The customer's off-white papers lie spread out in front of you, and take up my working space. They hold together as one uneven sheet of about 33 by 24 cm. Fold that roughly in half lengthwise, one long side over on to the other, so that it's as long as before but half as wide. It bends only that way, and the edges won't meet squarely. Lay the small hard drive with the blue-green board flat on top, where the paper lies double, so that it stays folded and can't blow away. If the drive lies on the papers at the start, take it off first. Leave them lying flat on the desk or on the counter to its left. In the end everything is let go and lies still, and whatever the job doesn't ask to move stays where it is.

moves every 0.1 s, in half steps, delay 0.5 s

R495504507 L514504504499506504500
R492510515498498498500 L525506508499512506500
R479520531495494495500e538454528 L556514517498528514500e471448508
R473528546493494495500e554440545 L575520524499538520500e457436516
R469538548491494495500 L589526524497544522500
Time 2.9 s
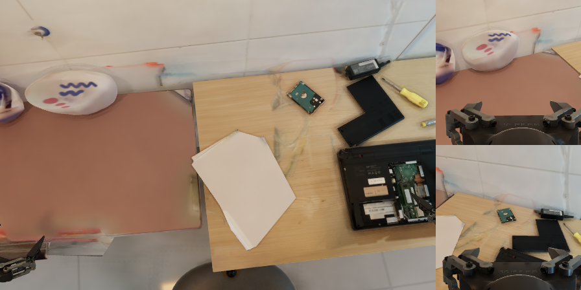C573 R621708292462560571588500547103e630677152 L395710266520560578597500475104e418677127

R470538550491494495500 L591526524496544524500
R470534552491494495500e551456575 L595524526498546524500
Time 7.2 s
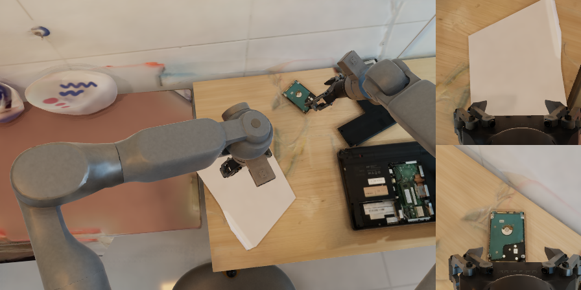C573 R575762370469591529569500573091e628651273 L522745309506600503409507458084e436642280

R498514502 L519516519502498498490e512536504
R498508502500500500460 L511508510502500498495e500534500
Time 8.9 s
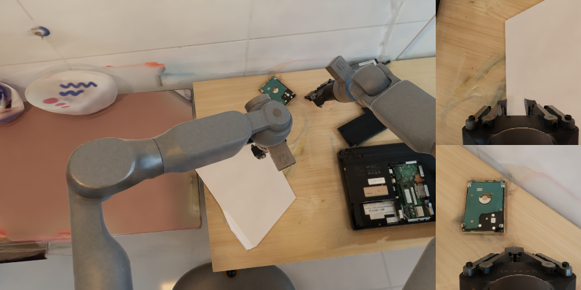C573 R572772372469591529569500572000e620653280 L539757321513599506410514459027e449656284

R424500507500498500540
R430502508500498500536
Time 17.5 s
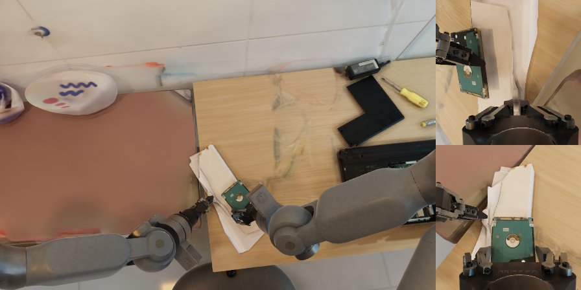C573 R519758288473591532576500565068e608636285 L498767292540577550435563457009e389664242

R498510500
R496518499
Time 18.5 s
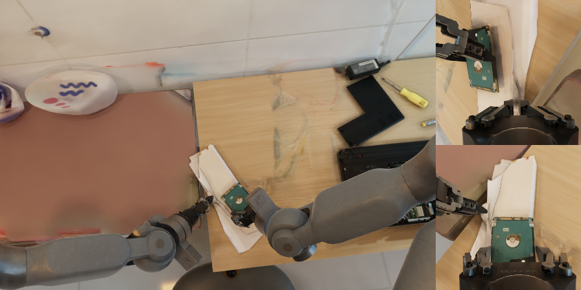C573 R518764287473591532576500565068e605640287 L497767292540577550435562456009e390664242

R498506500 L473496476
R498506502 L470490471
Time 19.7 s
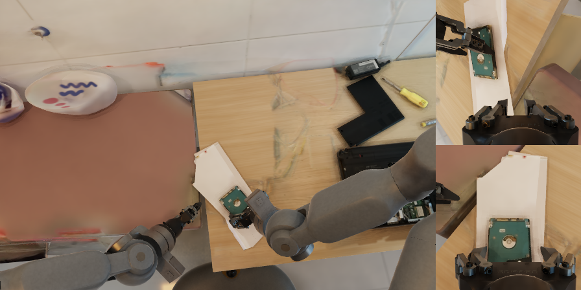C573 R518770287473591532576500565083e604644289 L488764286540577551435562457026e383658230

hold
hold
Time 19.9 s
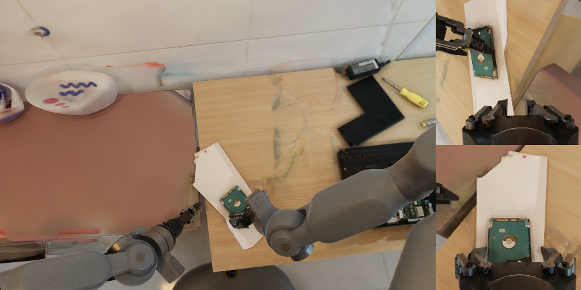C573 R518770287473591532576500565083e604644289 L488764286540577551435562457026e383658229

hold
R505488495 L495492493
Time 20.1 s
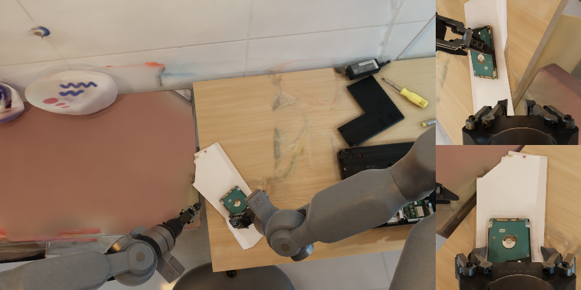C573 R518770287473591532576500565083e604644289 L488764286540577551435562457026e383658229

R507476491 L487484490
R517446482500500500507 L471466479500500500509
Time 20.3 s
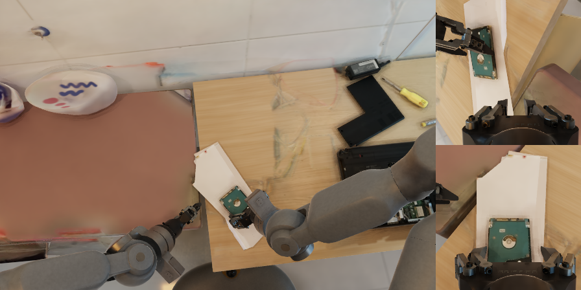C573 R518770287473591532576500565083e604644289 L488764285540577551435562457026e383658229

R524424475500500500507 L460450472500500500509
R520422473502500500508 L462448472500500498510
R516430474502498500505 L467452475500500498506
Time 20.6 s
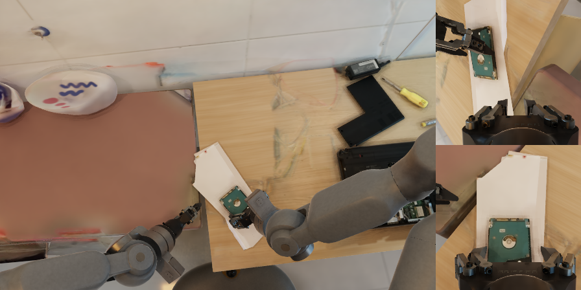C573 R519770287473591532576500565083e604644289 L488764285540577551435562457026e383658229

R511452481 L476468484500498500505
R507468491 L489478492
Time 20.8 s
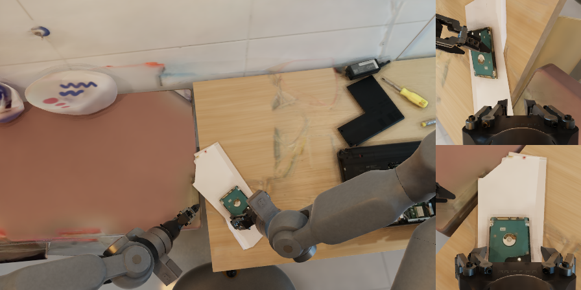C573 R519768286472591532576500565083e605643288 L487763284540577550435562457026e382657227

R505486495 L494490497
R500494498e507504497 L498496502
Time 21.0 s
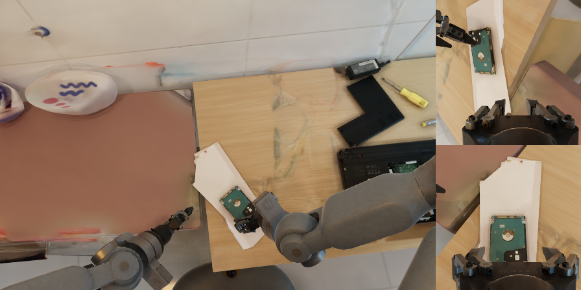C573 R522759283473591532576500564089e611636284 L481757280540577550435562457034e378654212

hold
hold
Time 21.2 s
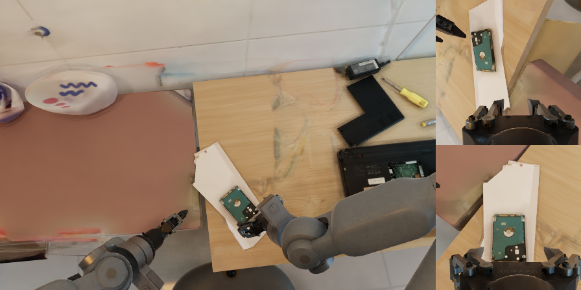C573 R524754281473591532576500565092e614633281 L478753278540577550435562457037e377654201

hold
hold
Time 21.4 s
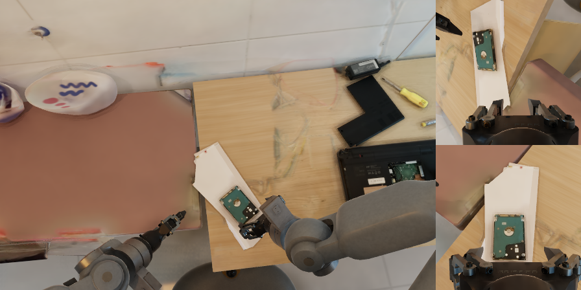C573 R525751280472591532576500565093e616631279 L477751277540577550435562456039e377654196

hold
hold
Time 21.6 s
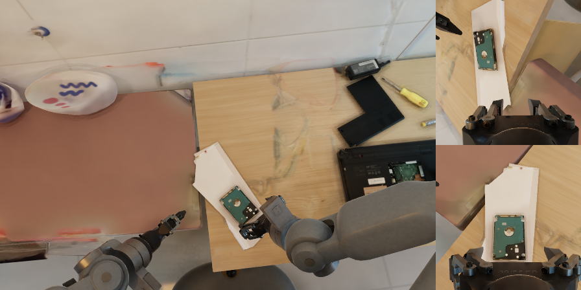C573 R525750280472591532576500565093e617631279 L477751277540577550435563456039e377655195

hold
hold
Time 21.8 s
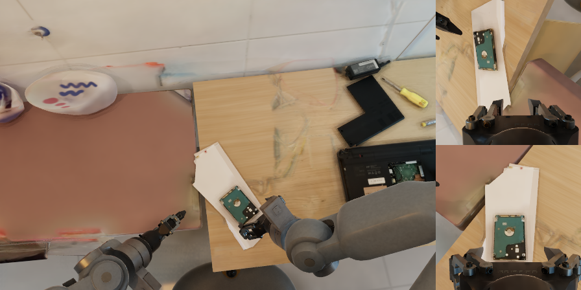C573 R525750280472591532576500565093e617631279 L477751277540577550435563456039e377655195

hold
hold
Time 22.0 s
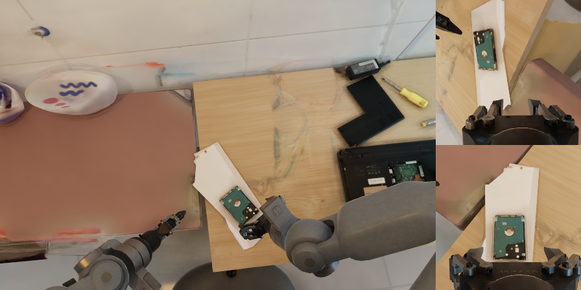C573 R525750280472591532576500565093e617631279 L477751277540577550435563456039e377655195

hold
hold
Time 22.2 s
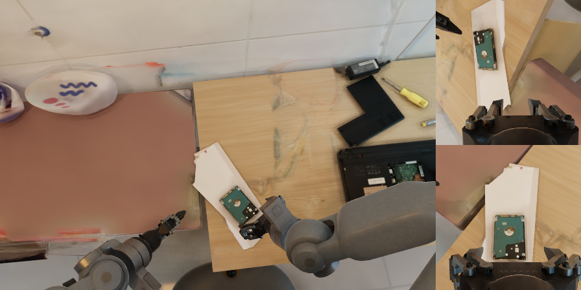C573 R525750280472591532576500565093e617631279 L477751277540577550435563456039e377655195

hold
hold
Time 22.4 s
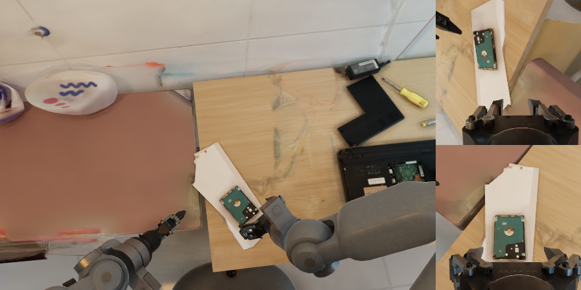C573 R525750280472591532576500565093e617631279 L477751277540577550435563456039e377655195

done
